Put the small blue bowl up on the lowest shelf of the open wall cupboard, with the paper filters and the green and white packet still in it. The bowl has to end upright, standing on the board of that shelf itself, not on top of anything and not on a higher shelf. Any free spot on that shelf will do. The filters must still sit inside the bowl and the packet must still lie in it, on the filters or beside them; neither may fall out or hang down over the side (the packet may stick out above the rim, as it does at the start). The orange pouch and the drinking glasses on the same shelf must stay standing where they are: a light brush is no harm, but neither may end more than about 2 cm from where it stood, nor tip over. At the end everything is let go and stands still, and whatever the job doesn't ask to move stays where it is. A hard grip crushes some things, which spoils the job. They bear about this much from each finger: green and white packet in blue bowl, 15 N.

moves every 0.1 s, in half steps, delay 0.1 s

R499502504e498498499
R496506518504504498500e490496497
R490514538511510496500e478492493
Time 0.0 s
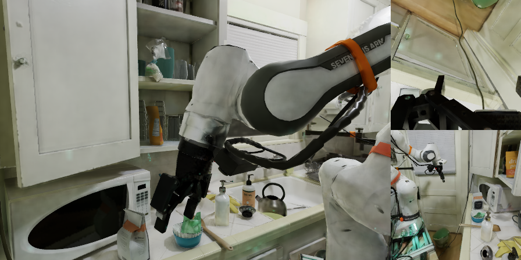C505 R490557345471596498449483416088e626470346

R485524565518518494500e461486488
R478532590525524491500e441480484
R472538607529528489500e425474482
R468542622531530489500e410472485
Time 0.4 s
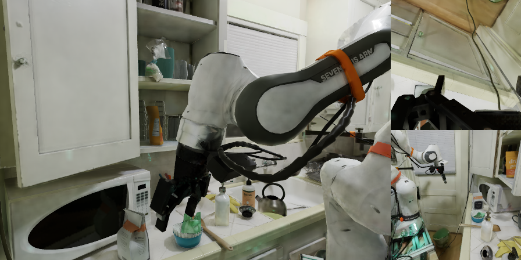C505 R490560354474596508442491419088e622468345

R463544631534532489500e395470491
R463546638534532489500e385470501
R462550640533532490500e376472512
R463552641532530492500e372474524
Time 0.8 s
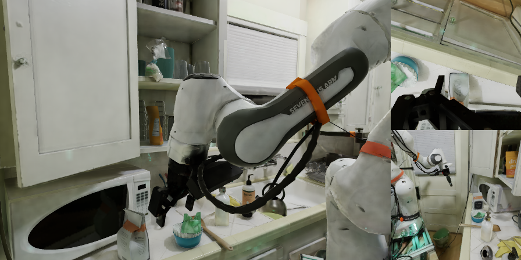C505 R488567374482594528430508429088e610465343

R464554640531528493500e370478536
R467556637528526497500e373484548
R466558631526524500500e378488559
R467562624522520502500e385494570
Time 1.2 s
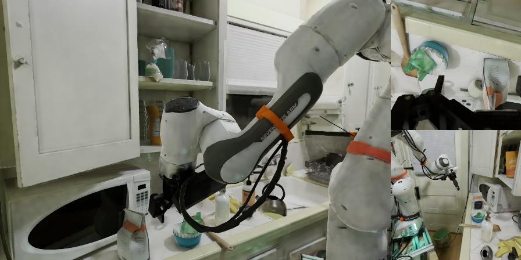C505 R486575396491589546421522443088e594462347

R470562613518518504500e394500577
R470562603513514505500e406504584
R471560592509512507500e418508586
R472556582507510511500e431510585
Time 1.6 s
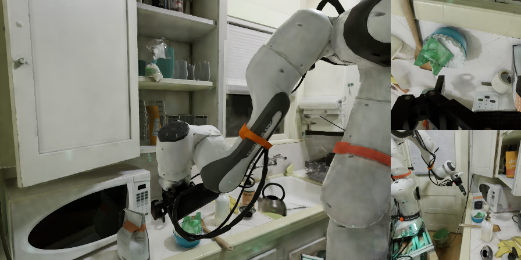C505 R485585413495583555416527452088e581462356

R473552570504508511500e442512581
R476546560503506512500e455514574
R478538551501506511500e464514563
R481528541500504510500e473512550
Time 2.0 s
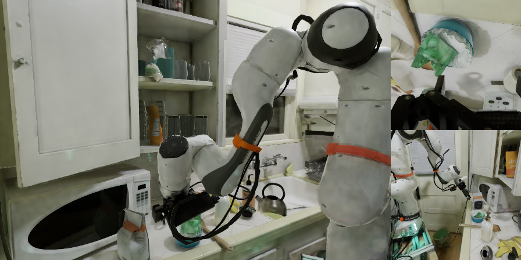C505 R483593423495581558413525457088e573463366

R481518528499502507500e483508538
R482506519e490506525
R484500510
R485496506
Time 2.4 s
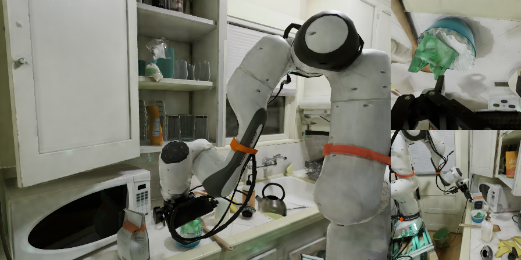C505 R483596427494582557412523459088e571464371

R486494505
R486494505
R489496504
R493498505
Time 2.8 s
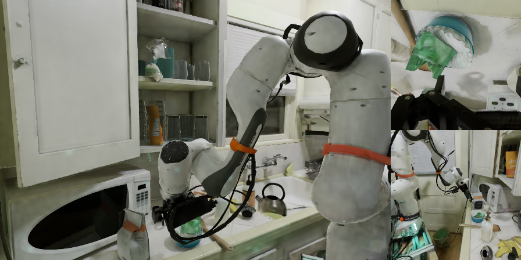C505 R482596427493581558412522458088e570464372

R498500503
hold
hold
hold
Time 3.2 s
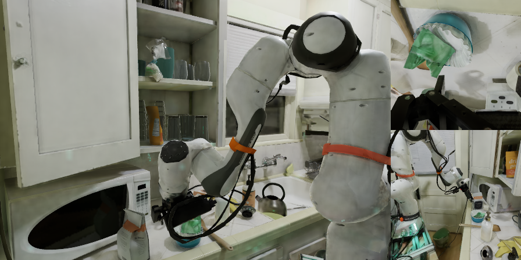C505 R481596428492581558412521458088e570464372

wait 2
R504520511500494500460
R507538521500486500460
R509558530500484500460
R513572535497486500460
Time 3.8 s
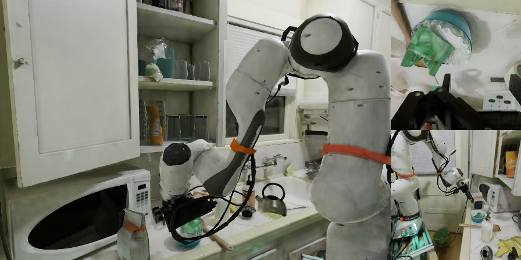C505 R481597429489580559414522455069e569465375

R511576534496490499467
R504572534496494499477
R495564532496496499487
R491556528
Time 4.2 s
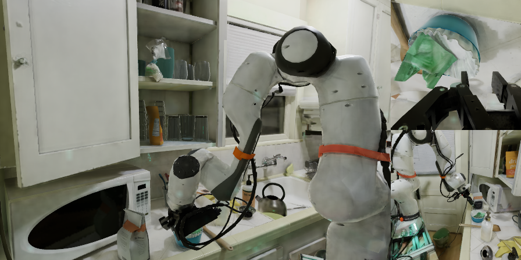C505 R483608435486581557417522449031e566469385

R492546524
R493538522
R497532520
R498526519
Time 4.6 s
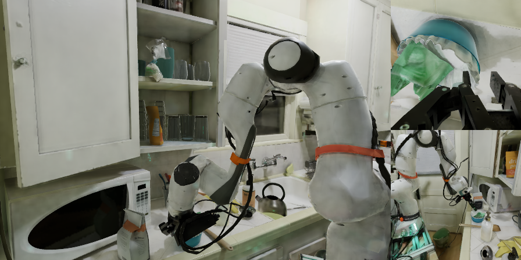C505 R482614437485582556417520448031e563472391

R502520517
R502518517
R504516518
R502518520
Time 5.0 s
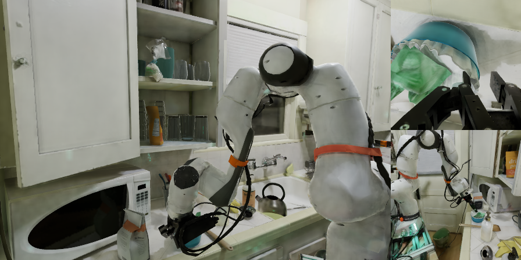C505 R481617438485582555417520448031e562474394

R504516518
R503512515
R506508512
R504504511
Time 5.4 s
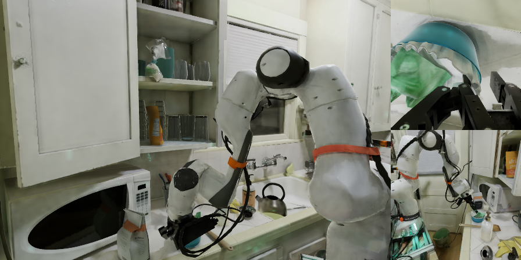C505 R481619439485582555417520448031e561475396

R507502511
R504500508
R502500504
hold
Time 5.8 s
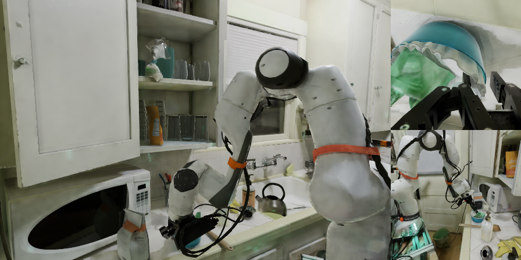C505 R482619440486582556417521449031e561475396

hold
hold
hold
hold
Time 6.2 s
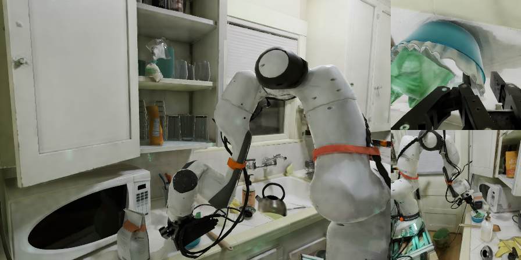C505 R481619440486581557417522449031e560475396

hold
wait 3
R501500498500502500469
R501500498500502500469
R501500498500500500472
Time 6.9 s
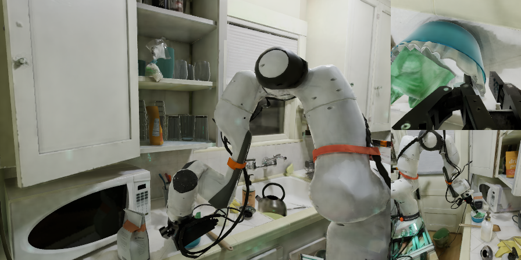C505 R482619440486581557417521449018e560475396

R501500498500500500482
R501500498500500500490
R501500498500500500490
R501500498500500500490
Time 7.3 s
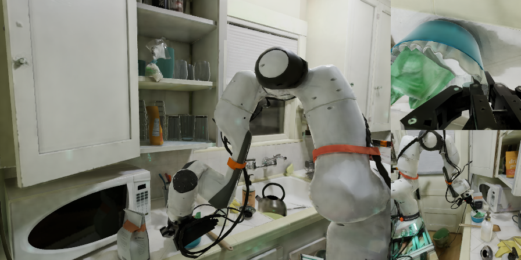C505 R482619441486581557417521449010e560475396

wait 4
R500470500
R502440501
R501402508500492500490
R503368512500486500490
R510344523501476498490
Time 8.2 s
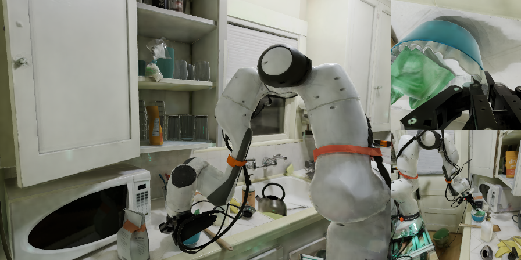C505 R480614441486581556417521449010e562473393

R518334532501470498490
R526330535504464498490
R530332536504462498490
R532346530504464498490
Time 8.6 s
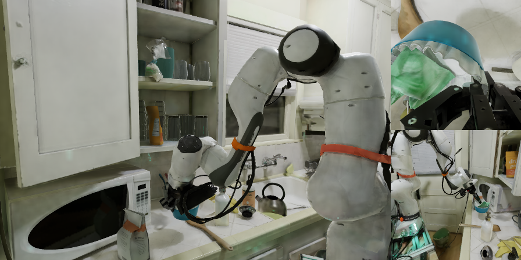C505 R479589447477582552426520436010e572465378

R530378521506470499490
R529386515506472499490
R527410508504476501490
R525400507504474501490
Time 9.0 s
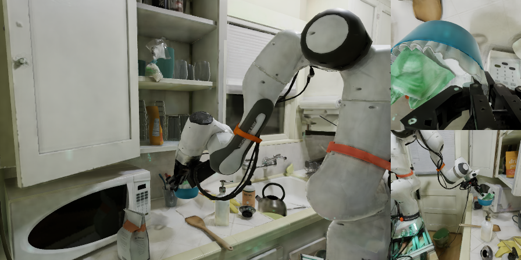C505 R481574451471582549435520427010e580462367

R523414503504476501490
R526392505504470501490
R535374504504466501490
R543354503504460501490
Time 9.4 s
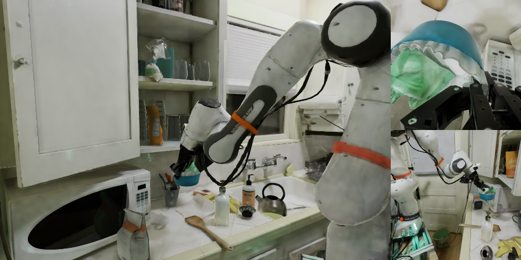C505 R483561453464582545444520419010e589461360

R548342500503458500490
R548336497502456501490
R536338506502456501490
R526344515500458503490
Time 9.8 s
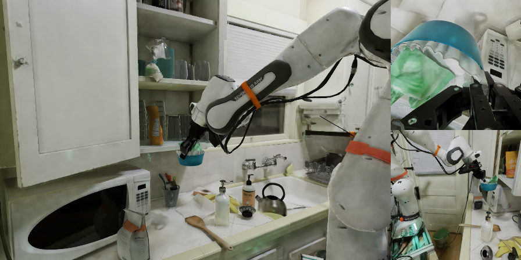C505 R489542454458581540459522412010e602462357

R513366525500462503490
R501384534499468502490
R495424526500478500490
R491454518500484500490
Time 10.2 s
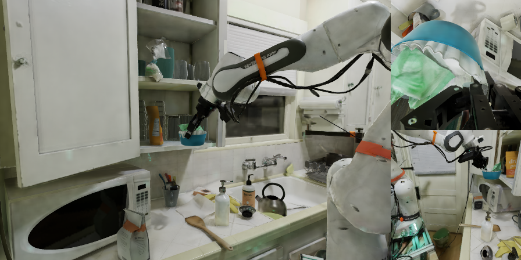C505 R492523457451581532473521406010e612463358

R489476511502490501490
R490486510500492500490
R491488511
R493488512
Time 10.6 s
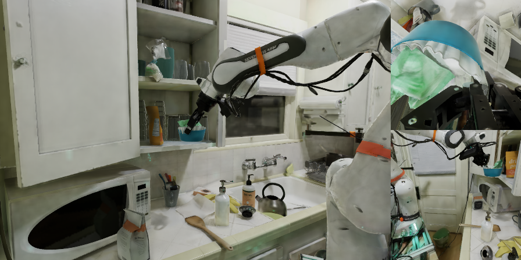C505 R492521457450581530477521405010e613463359

R496488512
R495492509
R498496503
hold
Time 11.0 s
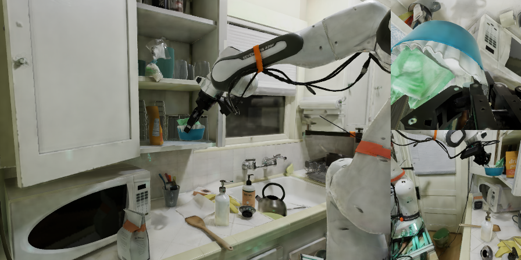C505 R491519459450581529478521405010e612463360

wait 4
R489504524
R476508550
R462512574
R450516593
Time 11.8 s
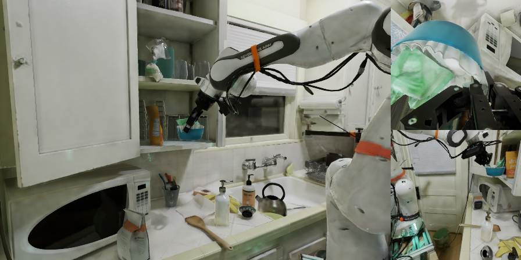C505 R490520461449581528479520404010e609463362

R451514586
R445514589
R444512591506502499490
R455506574506502502490
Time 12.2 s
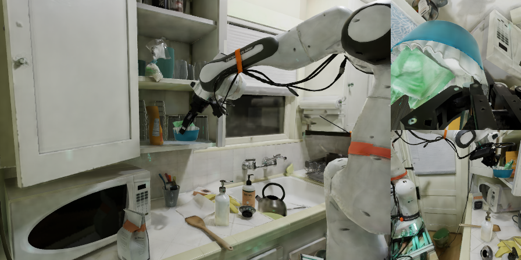C505 R485522472450582527479519404010e599461368

R459506575507502501490
R462504572506502502490
R467502565
R470506561
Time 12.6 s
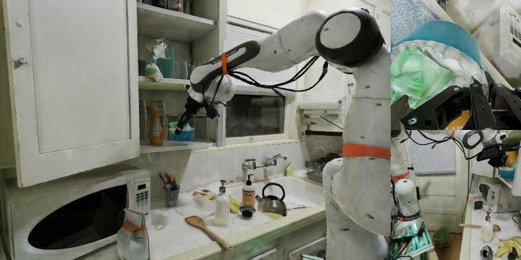C505 R479524481449582528479520404010e589462373

R474510553
R477512546
R482510539
R486508535
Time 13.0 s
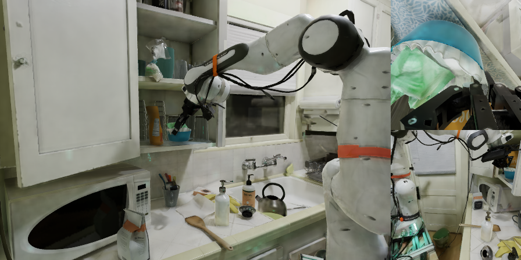C505 R476525486449581528479520404010e583462375

R492510527
R497514520
R499518517
R500516516
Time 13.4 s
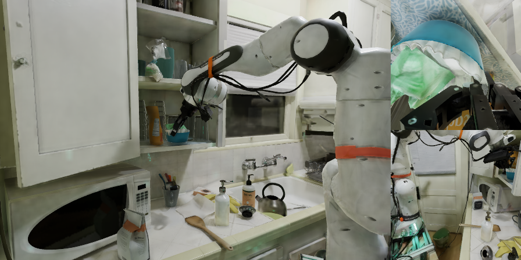C505 R474527488449582528479520404010e579463377

R500512516
R502506514
R502504514
R503502515
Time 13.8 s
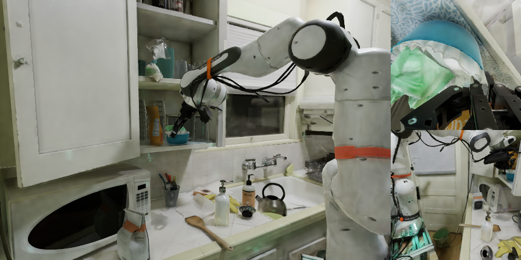C505 R474528488450582528480520404010e578463377

R503502515
R504502511
R502504507
R503504502
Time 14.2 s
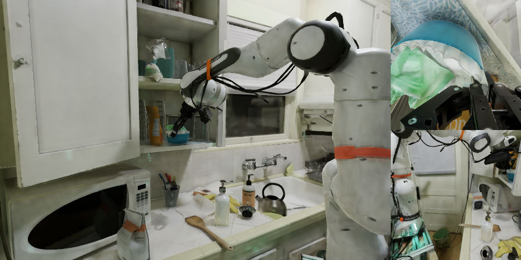C505 R474528490449581529479521405010e578463377

R503502500
R504502498
R504502498
R504502498
R502500497
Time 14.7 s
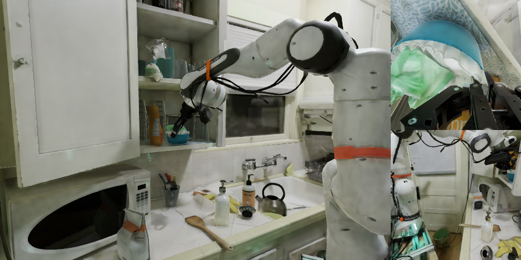C505 R474528490449581530478522405010e578463377

hold
R501498496
R501498496
R501498496
R501498496500500500517
R501498496500500500517
R501500496500500500516
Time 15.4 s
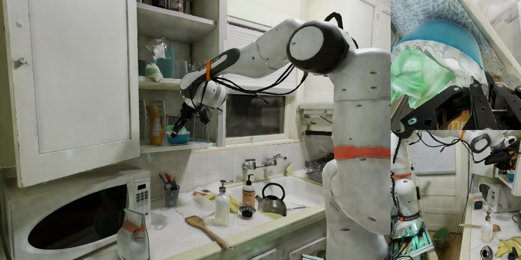C505 R474528491449581530478522405019e578463377

R501500496498500499507
R501502496
hold
hold
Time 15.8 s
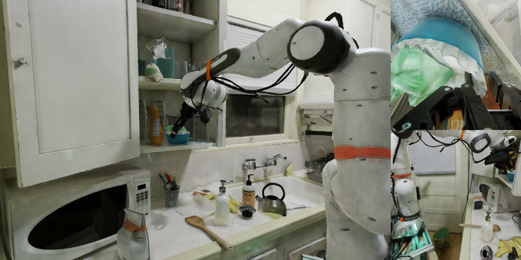C505 R474528490449581530478522405026e578463377

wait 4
R512478491
R522456484
R535434469
R544422453
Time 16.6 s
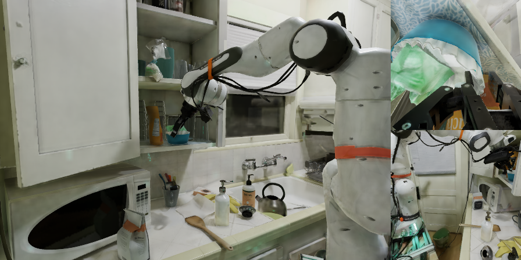C505 R475526489450581530478522405026e580463376

R551428438499500502516
R555440426499500502516
R552458427499500502513
R557456418497500500528
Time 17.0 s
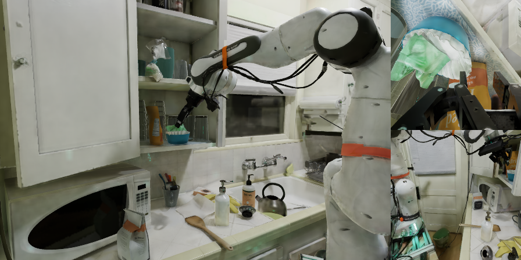C505 R482514482450581530478522405040e592461372

R563450410497500500524
R563448410498500499540
R562448414499502502533
R544468440499502502524
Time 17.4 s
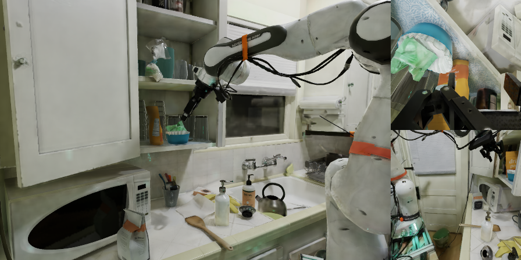C505 R490506470450581530479522405068e604462365

R526488467499502502514
R511504489498502499505
R502512501
R498512506
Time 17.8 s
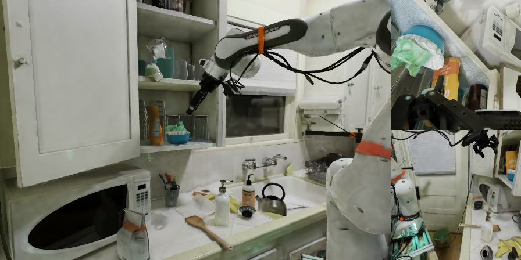C505 R494502463449580530479522405088e612463360

R497508508
R497506508
R497504508
R497502508
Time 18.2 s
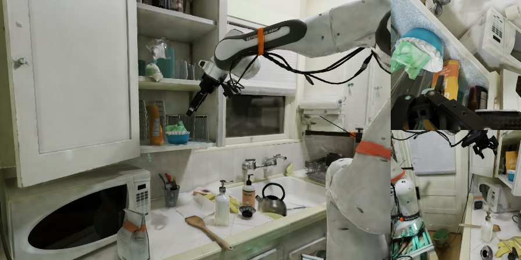C505 R494503463449581530478521405088e612463360

R498498506
R498496506
R498494506
R499494504
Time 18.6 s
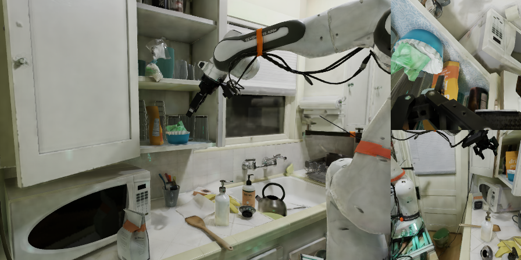C505 R494504464450581530478521405088e612463361

R499496504
hold
hold
hold
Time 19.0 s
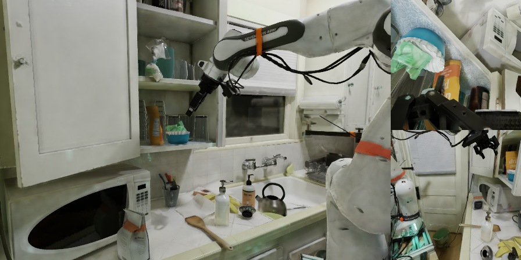C505 R494503464450581530478522405088e611463361

hold
hold
hold
hold
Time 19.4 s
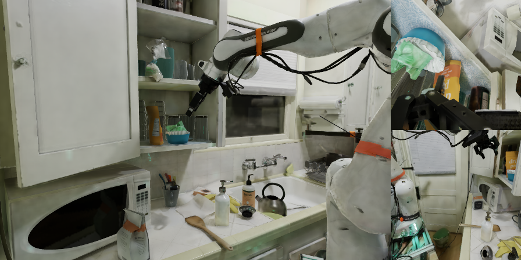C505 R494503464450581530478521405088e611463361

hold
hold
hold
hold
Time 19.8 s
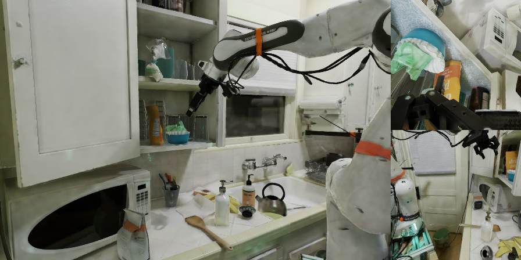C505 R494504464450581530478521405088e611463361

hold
hold
hold
hold
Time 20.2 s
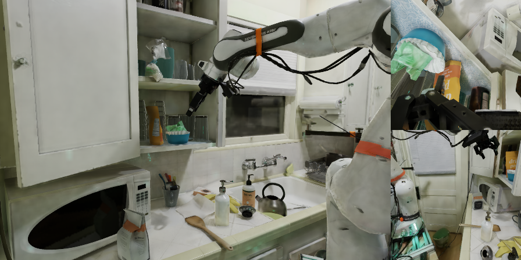C505 R494504464450581530478521405088e611463361

done
